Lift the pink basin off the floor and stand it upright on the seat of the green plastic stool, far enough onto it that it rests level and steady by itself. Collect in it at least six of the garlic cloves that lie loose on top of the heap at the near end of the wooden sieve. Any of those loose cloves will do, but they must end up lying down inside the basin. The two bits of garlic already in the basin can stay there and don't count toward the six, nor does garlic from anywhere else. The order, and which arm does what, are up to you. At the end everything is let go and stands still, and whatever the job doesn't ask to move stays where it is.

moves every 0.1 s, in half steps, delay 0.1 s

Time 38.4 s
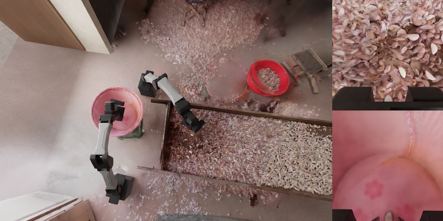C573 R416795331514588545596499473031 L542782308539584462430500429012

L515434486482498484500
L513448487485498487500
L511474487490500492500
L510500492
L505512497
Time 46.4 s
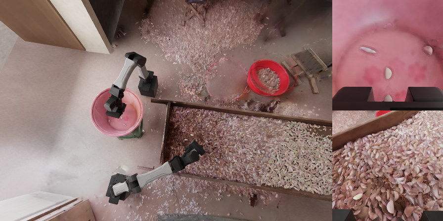C573 R551776274560557555568500426031 L419795340491592461403501525012

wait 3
R510504508 L500500500502500500519
R522506517500500498500 L500500500502500500519
R534512525 L500500500502500500514
R534526525500500500500
R522544514
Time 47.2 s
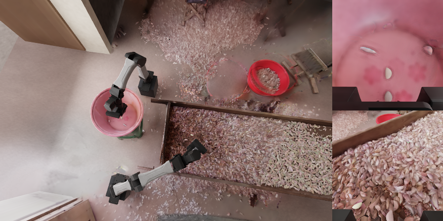C573 R555774277562554557568499427031 L419795340491592461403501525031

R507552503497502507500
R501548496497502507500
R501544496
R505526497
R508516498
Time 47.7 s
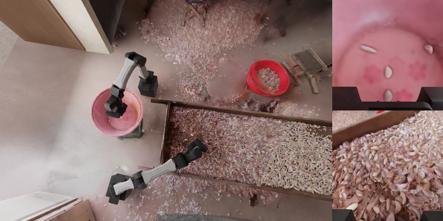C573 R556782278559557556568501427031 L419795340491592462403501525031

R505508497
R501512496
R497512495
R496512493 L500504500
R494510493
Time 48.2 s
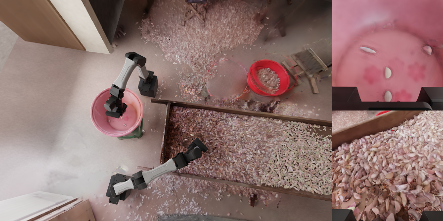C573 R558783279561555557568500427031 L418795340491592462403501525031

R494510493
R494510493498502502495
R494510493498502502495
R494510493498502502490
R494510493497502505490
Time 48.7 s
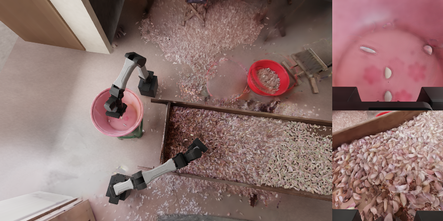C573 R558783279562554557568499427023 L418795340491592462403501525031

R494510493497502505490
R495510495497500505493
R495510495497500505495
R495508495499500504494
R495508495499500504495
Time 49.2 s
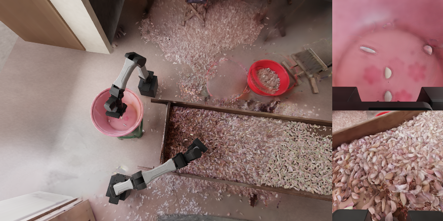C573 R558783279562554557568499427012 L418795340491592462403501525031

R495508495499500504495
R502494502500500500505
R510482506503500495500
R507470505503500495500
R509462502505500493500
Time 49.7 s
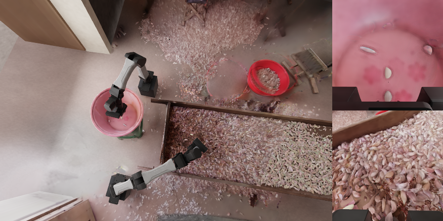C573 R556782278561556556568500426012 L418795340491592462403501525031

R509454504506500490500
R513448505507500486500
R514446507507500486500
R512440508507500484500
R512436506507500484500
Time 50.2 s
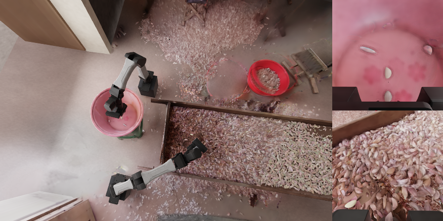C573 R555782277559559555568502426012 L418795340491592462403501525031

R513430505508500482500
R513428501508500482500
R513428503508500482500
R513428505510500479500
R516428509510500479500
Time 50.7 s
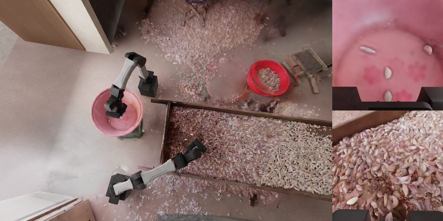C573 R553782277558561555568502426012 L418795340491592462403501525031

R518428508510500479500
R521430510509500477500
R523428509511500477500
R523430509511500477500
R523436509510500479500
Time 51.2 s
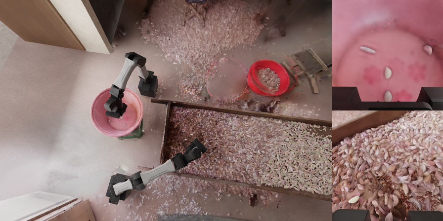C573 R553780277558560555568502426012 L418795340491592462403501525031

R519454510507500484500
R514478507504500491500
R507502503
R502516498
R500518498
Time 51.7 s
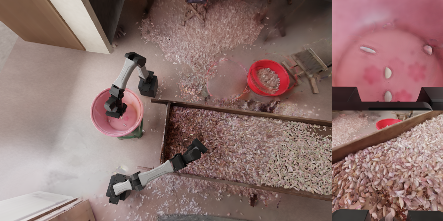C573 R556771278564551558568499426012 L418795340491592462403501525031

R498518498
R498518500
R498516500
R498516498
R500516498
R498516498
R498516500
R498514500
R500510500
R500508498
R500508500
R500508500
R492498492 L506488501
R482488484500500500500 L511474502
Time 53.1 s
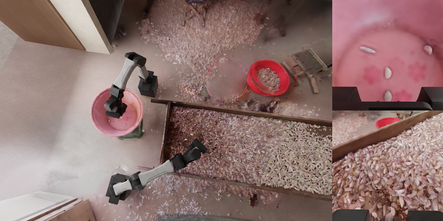C573 R556772278563552557568499426012 L418795340491592462403501525031

R458464468501500496500 L521442503498498500500
R439420458506498488500 L532412505496494499500
R414364464509494477500 L546378506493484497500
R400326475511490469500 L558354513489476496500
R380336505509484469500 L574346520488468494500
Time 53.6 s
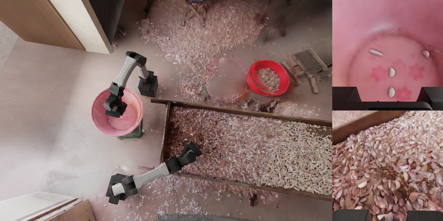C573 R545778272558561554567502426012 L420787339492592461403501522031

R366368526504480474500 L588352525490460490500
R357416557500478484500 L609370529493458487500
R356454569496480493500 L622386530495456487500
R360472569493482497500 L642412529497456486500
R360476562494486499500 L652428527497458486500
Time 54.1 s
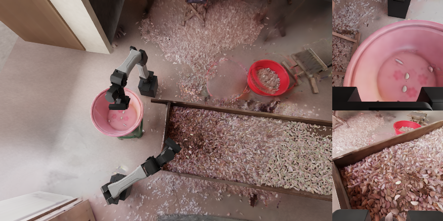C573 R515756279556552564577496436012 L436756336503586450400502498031

R361472556494490501500 L657452524495460487500
R359468554494490501500 L658466520493464487500
R359466554495492503500 L655480514491466488500
R360470552493492506500 L652492509489468488500
R362470552494492508500 L647502498487470489500
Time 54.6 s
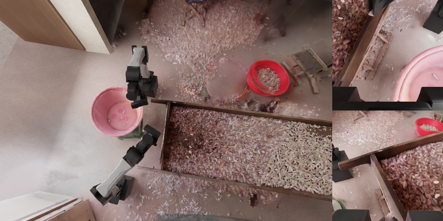C573 R486754295546558568585494447012 L467750337523584451406506468031

R366460551494492508500 L643504488485472489500
R369458554494494508500 L642500482481474490500
R369470556490494508500 L641498478479474490500
R367492557484492512500 L640502475479474490500
R366504553478492513500 L641508472483474489500
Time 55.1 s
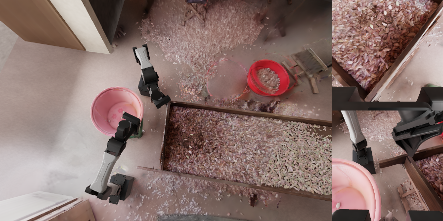C573 R459747308537561570590496456012 L495752337538580453416508446031

R370516550476492514500 L642516466486474491500
R371524547476492514500 L642518464486472491500
R378554540474492512500 L638518448484472491500
R384576539472492511500 L633512435479470488500
R402606530472492511500 L615516410477468487500
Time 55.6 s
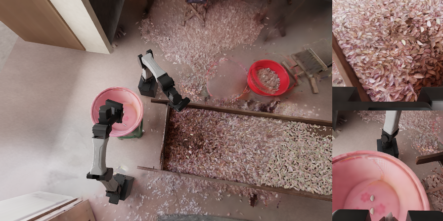C573 R428752324523572565595499468012 L526759332551576460432507427031

R417620531473490508500 L599526396477464487500
R436632525475490508500 L572536383478460486500
R443634531479488509500 L550542376478460486500
R451626536486488509500 L521538383483470487500
R452614540492488508500 L509528393486478491500
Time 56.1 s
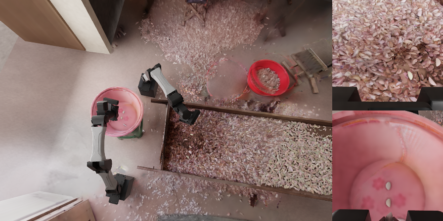C573 R414778328516586549597496475012 L541771311562570465447503415031

R457582536500492508500 L507514423490484492500
R463558535505494505500 L510504444492486492500
R472532531507496505500 L506502474497490495500
R478516528509498504500 L501502487499492496500
R484508522507498505500 L499502496502494498500
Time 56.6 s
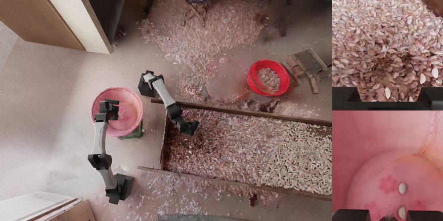C573 R408794331513589544598496479012 L542776296566566464452500412031

R487506517507498505500
R487504513505498503500
R488504511 L497498503
R488502511 L497498503
R488502511 L497500503
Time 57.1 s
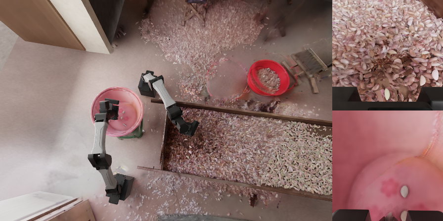C573 R408795332513588545598497479012 L542776295567565465454500411031

R488502509 L497502503
R491502506 L499504504
R495500503 L500504502
hold
hold
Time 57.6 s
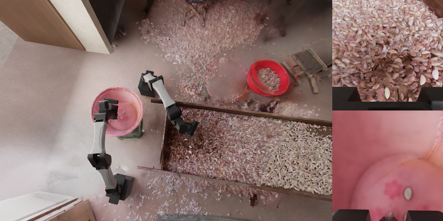C573 R407795333512588547598498479012 L542776296568565466454501411031

hold
hold
hold
R502500500500500500519 L511502495
R502500500500500500519 L523504491
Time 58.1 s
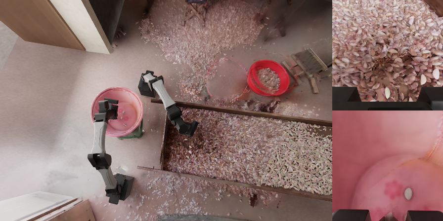C573 R407795333511588547598498479014 L542777296568566466454501411031

R502500500500500500513 L532508487
L534514488
L526522498
L518526506
L508528508
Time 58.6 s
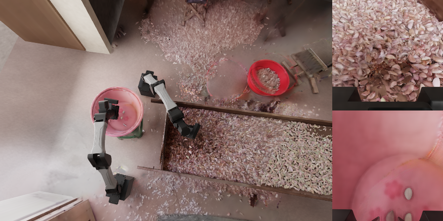C573 R407795333511588547598498479030 L546779292568565466455501410031

L505526503
L506508501
L504502501496504499500
L503504503
L503506503
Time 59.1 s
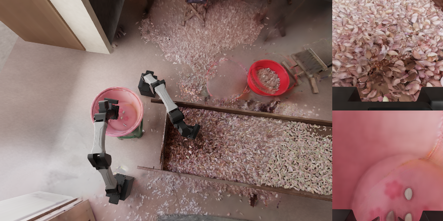C573 R407795333511588547598498479030 L546783292569565467456502410031

L501506504
L501506506501506504500
L499506506501506504500
L497506507503506503500
L500506508503504503495
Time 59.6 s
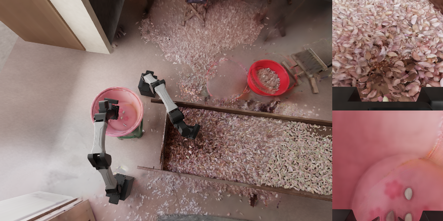C573 R407795333511588547598498479030 L547784292569564467456501410031

L500504508503504503495
L498506509503504503490
L498506509503502503490
L498506509503502503495
L497506505503500503494
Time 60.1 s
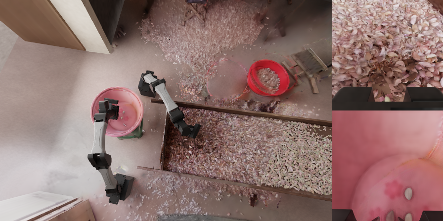C573 R407795333511588547598498479030 L547783292568564465454500411012

L495506505502500502493
L497506507504500501494
L495506505502500502495
L497504503502500502495
L497504503502500502495
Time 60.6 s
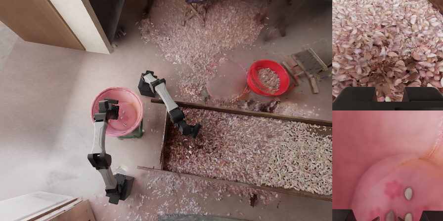C573 R407795333511588547598498479030 L547783292568565465454500411008

L501492496500500498505
L506478488495500495500
L505466493495500497500
L503456493493500495500
L504452491490500494500
L506454488490500494500
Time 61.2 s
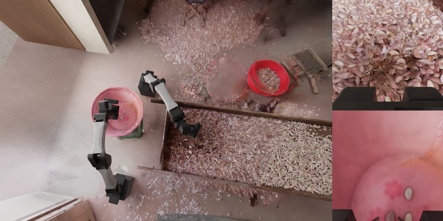C573 R407795333511588547598498479030 L546782294567567466454501411008

L507450486488500492500
L509444484486500491500
L509450484486500491500
L508450488488498490500
L507442486485498489500
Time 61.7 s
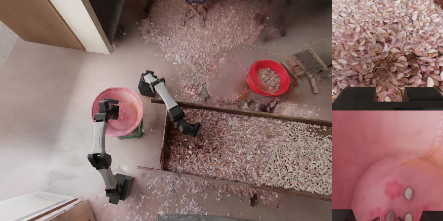C573 R407795333511588547598498479030 L545781296565568468454503411008

L509440484483498489500
L512440481483498487500
L514440478481498488500
L514440478480498486500
L514444478481498488500
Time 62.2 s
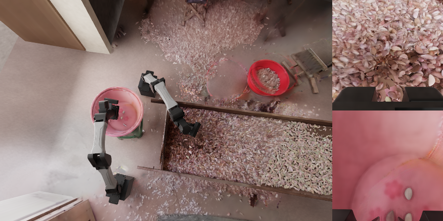C573 R407795333511588547598498479030 L544781297565569469454504412008

L514444478481498488500
L514444478481498488500
L512450481483498487500
L510462488488498490500
L507474496492498494500
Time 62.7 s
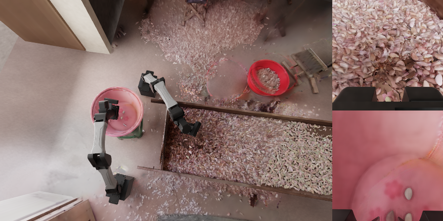C573 R407795333511588547598498479030 L545777295567566465454501411008

L504490501
hold
L498510502
L499514504
L497514505
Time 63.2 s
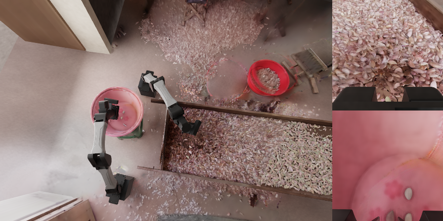C573 R407795333511588547598498479030 L547772294570561463454498411008

L497514505
L497512503
L498504502
hold
hold
